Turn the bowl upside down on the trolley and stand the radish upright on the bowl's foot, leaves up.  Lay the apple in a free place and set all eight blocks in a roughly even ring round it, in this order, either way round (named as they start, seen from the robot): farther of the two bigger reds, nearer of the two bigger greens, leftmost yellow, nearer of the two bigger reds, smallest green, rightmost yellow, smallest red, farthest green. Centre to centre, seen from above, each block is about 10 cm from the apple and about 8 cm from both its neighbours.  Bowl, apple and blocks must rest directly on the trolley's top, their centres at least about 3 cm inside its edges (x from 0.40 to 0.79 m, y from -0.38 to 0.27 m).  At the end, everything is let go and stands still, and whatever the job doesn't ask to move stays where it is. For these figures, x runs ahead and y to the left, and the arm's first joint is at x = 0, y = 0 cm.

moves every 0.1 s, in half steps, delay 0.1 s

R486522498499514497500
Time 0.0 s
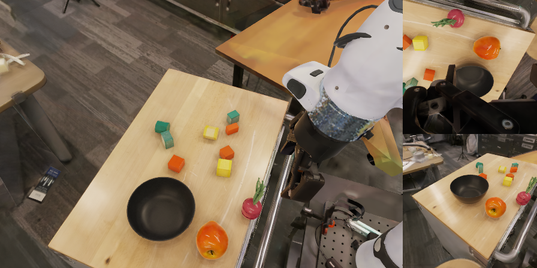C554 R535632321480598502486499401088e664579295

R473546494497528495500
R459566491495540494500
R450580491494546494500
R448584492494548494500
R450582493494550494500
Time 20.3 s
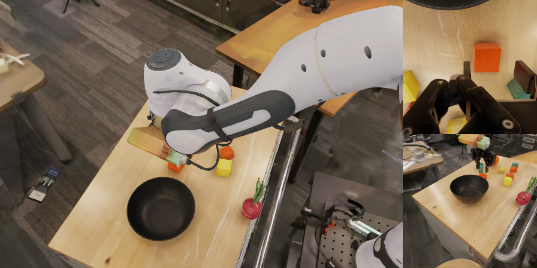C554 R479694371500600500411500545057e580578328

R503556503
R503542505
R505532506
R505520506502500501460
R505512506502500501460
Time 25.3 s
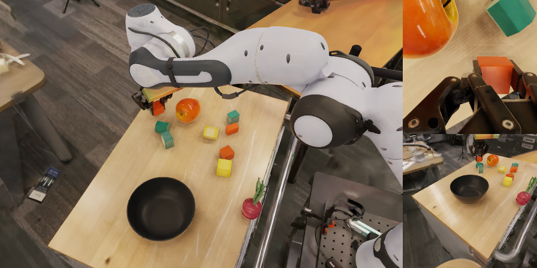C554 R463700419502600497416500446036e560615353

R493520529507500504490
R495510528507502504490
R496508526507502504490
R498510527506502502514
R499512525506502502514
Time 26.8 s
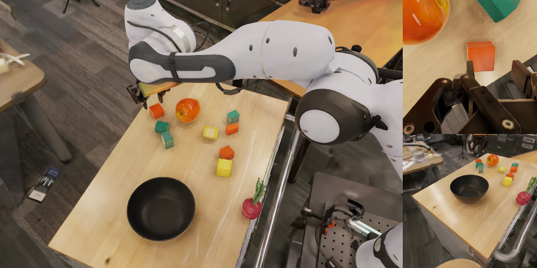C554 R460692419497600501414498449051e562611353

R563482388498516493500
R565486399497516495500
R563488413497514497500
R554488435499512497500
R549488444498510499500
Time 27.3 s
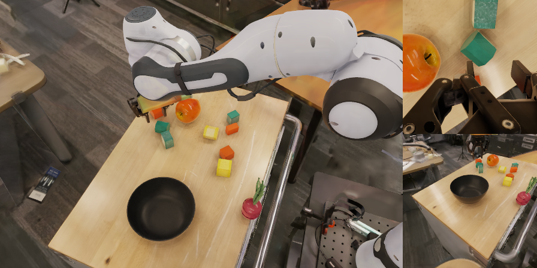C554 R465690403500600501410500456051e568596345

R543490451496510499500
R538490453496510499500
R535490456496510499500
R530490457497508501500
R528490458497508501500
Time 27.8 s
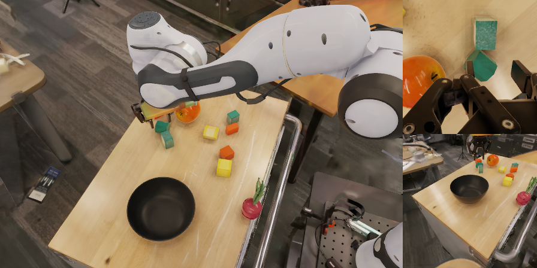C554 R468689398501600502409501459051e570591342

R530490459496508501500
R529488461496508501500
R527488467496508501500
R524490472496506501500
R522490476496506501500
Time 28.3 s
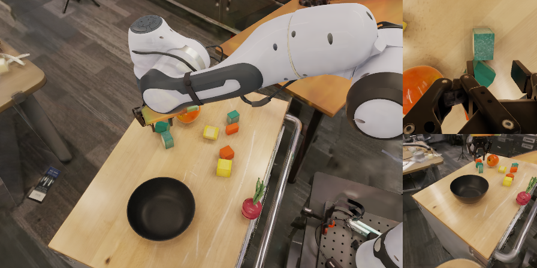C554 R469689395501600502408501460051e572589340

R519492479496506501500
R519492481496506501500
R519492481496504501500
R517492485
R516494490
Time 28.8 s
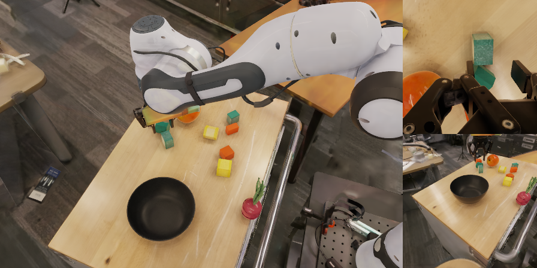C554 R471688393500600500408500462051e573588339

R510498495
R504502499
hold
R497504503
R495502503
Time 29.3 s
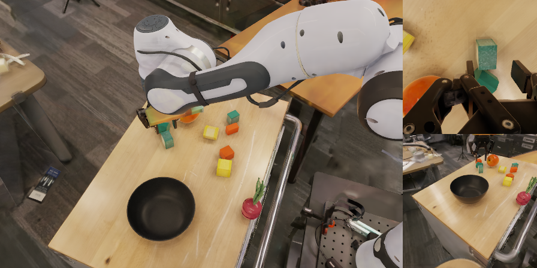C554 R472688392501600500407501462051e574586338

R495502503
R495502503
R495502503
R495502503
R495502503
R495502503
R495524503500494500500
R494548500500490500500
R494566500500490500500
R498576499500492500500
R502568501
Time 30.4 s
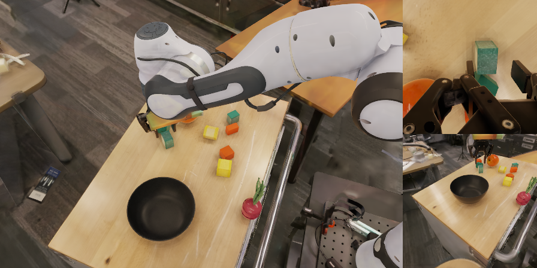C554 R471695392500600499409500458051e572588339

R504556501
R506540502
R506530502
R506518502503498499460
R506510502503498499460
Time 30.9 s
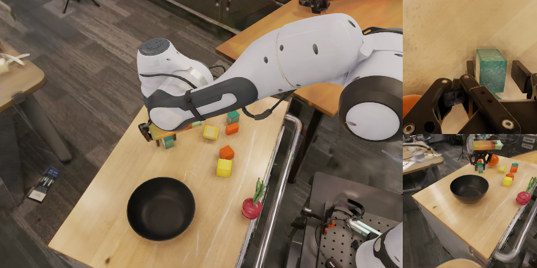C554 R471704392500600499409499458048e570591341

R506506500503498499460
R506504500503498499463
R506504500503500499472
R506504500503500499474
R506490500503500499474
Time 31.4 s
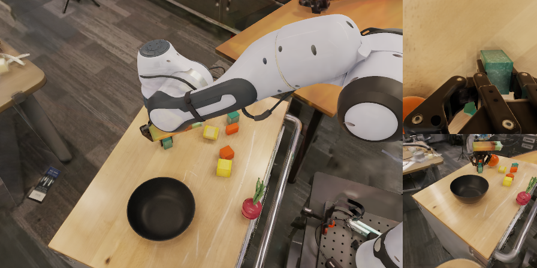C554 R471704392500600499410499457027e570591341

R506474500503500499474
R506452500
R508430500
R508412500
R513404498
R514426496
R512452495
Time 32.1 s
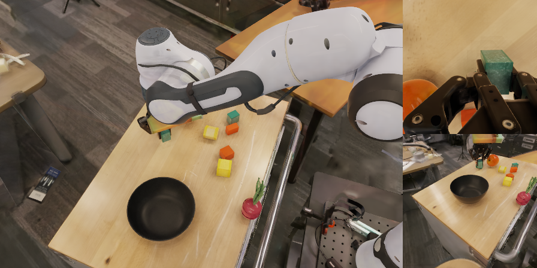C554 R470694392498600501410499457027e572588339

R510474495
R508488496
R508490496
R505488497
R500488500
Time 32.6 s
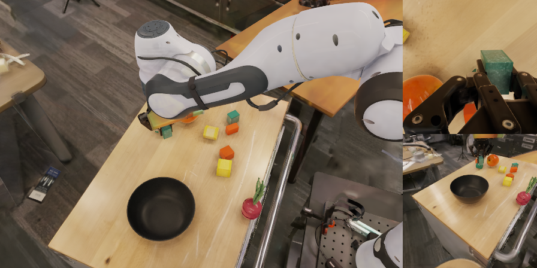C554 R472690392500600500410500457027e573586338

R498492499
R498496499
hold
hold
hold
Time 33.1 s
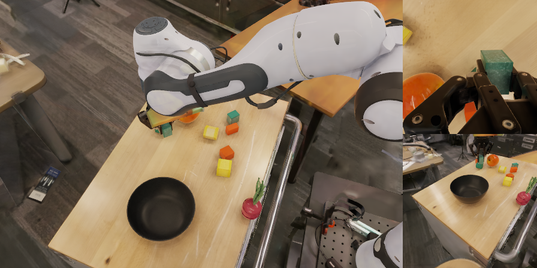C554 R472689392500600500410500457027e573587339

R498496527
R500490554
R498486579
R494488592
R490492598
R488494599
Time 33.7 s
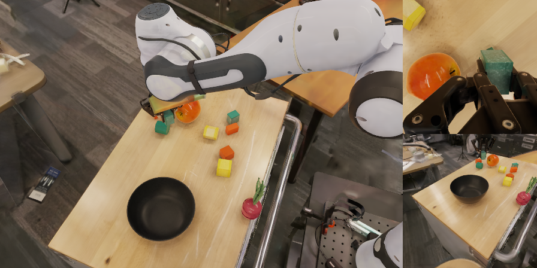C554 R473685402501600501409502458027e573589341

R486496598
R483496600
R483496600
R483496602
R483504602
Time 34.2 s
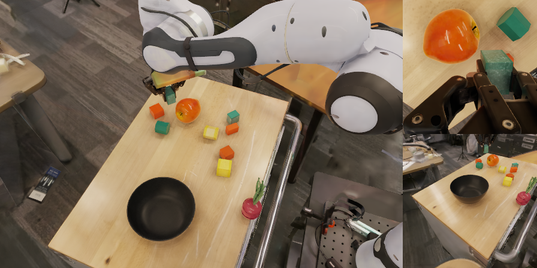C554 R474681419502600501410502457027e569597348

R482512603
R483540595
R483566587
R484590564
R486604546
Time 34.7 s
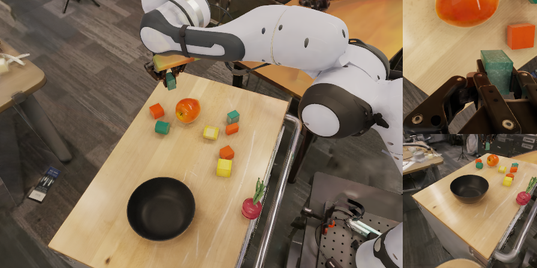C554 R473684434502600500410502457027e565611356

R489598530
R488588524
R490570524502500507490
R493558523502500507490
R494538519502500507490
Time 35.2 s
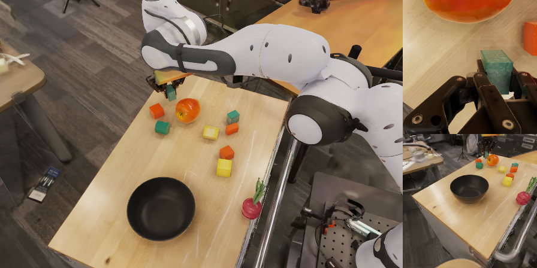C554 R472699436503600499410502457027e562621359

R497526518502502507490
R497518516503502505490
R499514516
R500516515501502504514
R500516515501502504513
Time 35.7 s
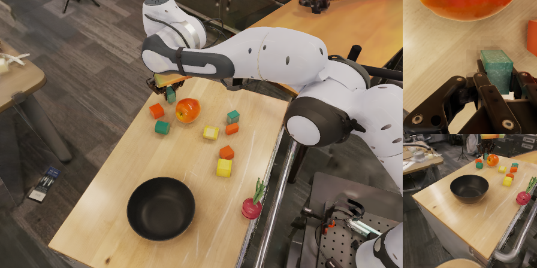C554 R472702437502600500410502457027e562623359

R500516513501502504513
R501514509501500504507
R501486504
R501458498
R502426494498504499500
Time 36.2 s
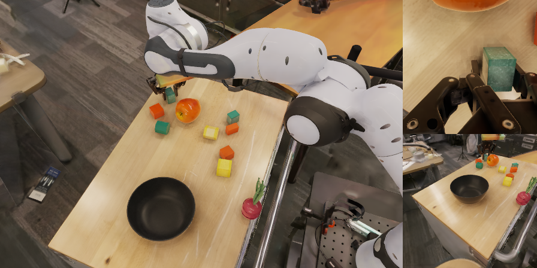C554 R472703439500600501410500457040e562622360

R502400492498508499500
R513390479497514497500
R520390469497518495500
R533410448497522495506
R546430426496522492506
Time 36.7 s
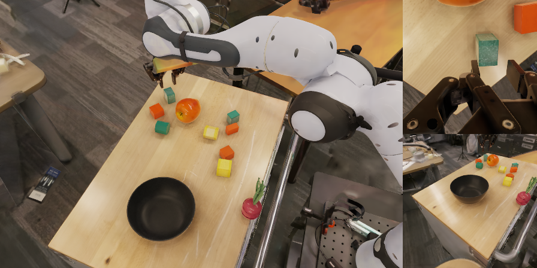C554 R471688439497600501408498462041e564617358

R561458406496522492507
R568478398498522493500
R576494392500524494500
R581500389499524496500
R582502387499524496505
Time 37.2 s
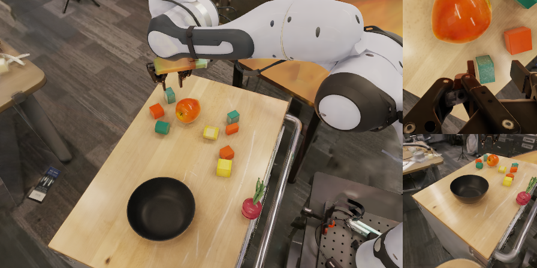C554 R478683426499600500403499474049e571597350

R582500387499522496505
R579498389501522498506
R575496389501522498500
R572496391503522499500
R570494392503522499500
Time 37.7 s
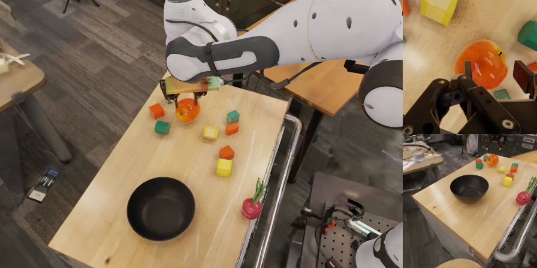C554 R489685409500600499401500486055e580583340

R567494393503522499500
R565492395502520501500
R564492396502520501500
R561492398502520501500
R561492398502520501500
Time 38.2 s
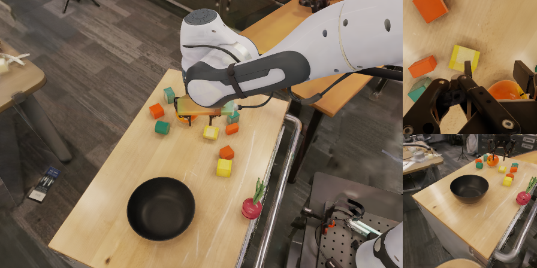C554 R498687394501600499400501497055e588575331

R559492399504520501500
R553492404504520501500
R548490414504518501500
R540488427503514503500
R524484449503510503500
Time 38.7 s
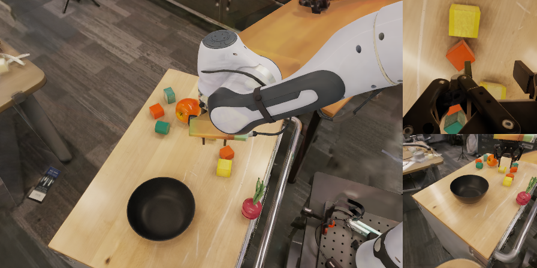C554 R509689378501600499400501510055e597569322

R518484455503508503500
R513484460504508501500
R510486461504508501500
R508486463502506501500
R506484466
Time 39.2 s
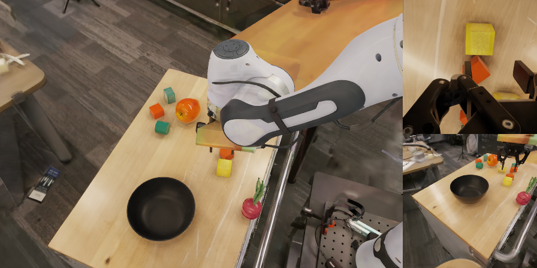C554 R513690373501600499401501514055e602567318

R505484470503504503500
R503484470503506503500
R504484468503506503500
R500484473
R496482478
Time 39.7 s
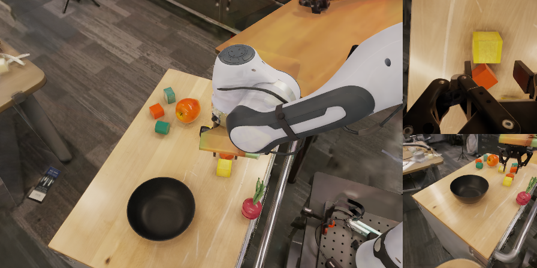C554 R515690370501600499401501517055e604566317

R493482483
R492482485
R492482487
R490484486
R492484487
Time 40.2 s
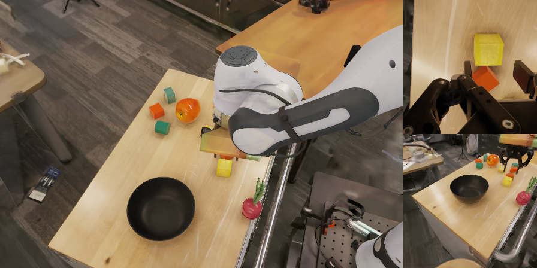C554 R515689369500600499402501517055e605566316

R497490491
R501494496
hold
R503502503
R503502503
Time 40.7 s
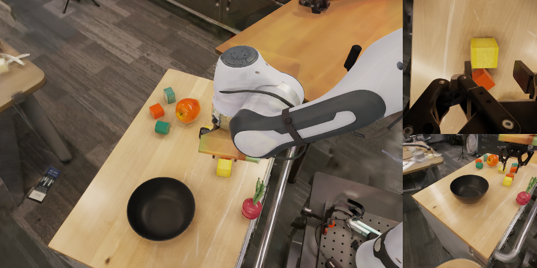C554 R514688367499600500402499518055e606566315

R501502503
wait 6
R501526504
R501550504
R501568504
R498576508
R495570509
R493560508
R493546510
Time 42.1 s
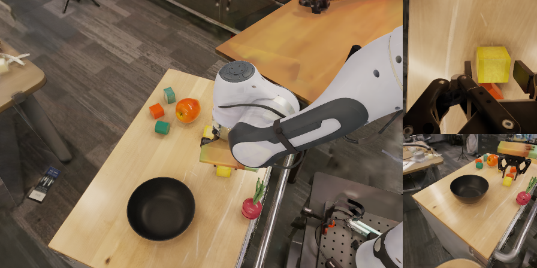C554 R515698366501600499402501518055e601567318

R493538508
R495524509504498501460
R495516509504498501460
R495510509503500503460
R495506509503500503460
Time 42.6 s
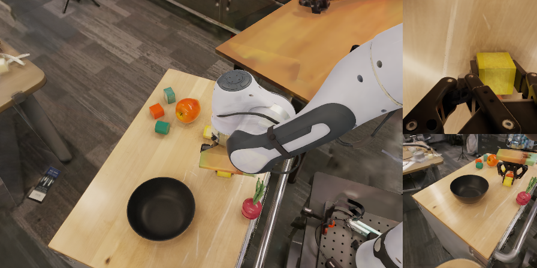C554 R515704367501600498402502517041e598568320

R495506509503500503461
R495506509503500503461
R496492507504500501461
R499476504
R499454502
